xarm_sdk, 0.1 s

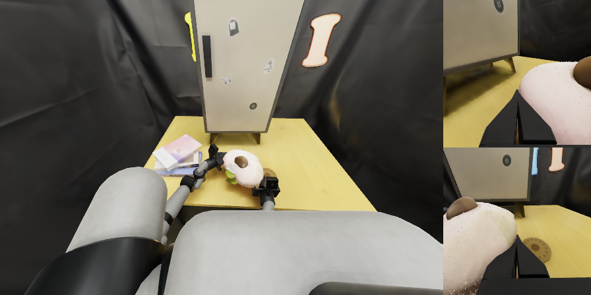R 387 -126 97, 100 -7 0, -7 -100 1, 0. L 517 30 102, 59 -81 0, -81 -59 -2, 0. Base. Camera 63 61 597, 71 1 -70, 0 -100 -1
right.set_servo_cartesian([386.7, -126.3, 96.8, 73.6, -89.5, 102.6])
right.set_gripper_position(0)
left.set_servo_cartesian([517.3, 30.1, 101.7, -93.0, -88.6, -141.1])
left.set_gripper_position(0)
base.move(0.0, 0.0, 0.0)

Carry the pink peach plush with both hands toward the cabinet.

right.set_servo_cartesian([401.1, -130.0, 99.5, 227.0, -89.6, -44.3])
left.set_servo_cartesian([512.7, 41.0, 105.4, -68.3, -89.6, -158.7])
base.move(0.0, -0.1, 0.0)
